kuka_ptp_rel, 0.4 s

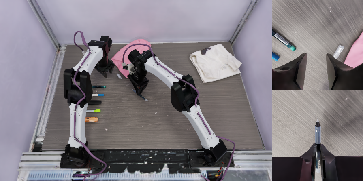R joints 38 147 136 -73 -17 0, 351 35 48, -10 31 -95, 61 -73 -30, 9. L joints -12 134 118 -65 -13 -62, 469 212 63, 20 19 -96, 77 -63 3, 36. Camera -159 15 966, 49 3 -87, 0 -100 -3

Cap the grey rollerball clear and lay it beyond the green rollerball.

R: PTP_REL {A1 -13.16, A2 -7.60, A3 -22.00, A4 2.13, A5 -22.43, A6 -15.27}
R: GRIP(0.0)
L: PTP_REL {A1 -4.57, A2 6.45, A3 10.88, A4 -1.53, A5 -0.47, A6 6.04}
L: GRIP(31.8)
